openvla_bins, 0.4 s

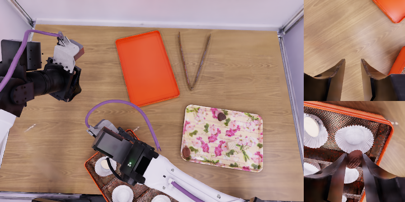R -82 165 651, -31 4 95, 64 -73 24, 28. L -237 -45 594, 29 -23 93, 86 49 -14, 29. Camera 752, 0 -29 -96

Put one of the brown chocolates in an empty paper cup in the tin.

127 129 128 128 128 128 70 128 128 128 128 128 128 82
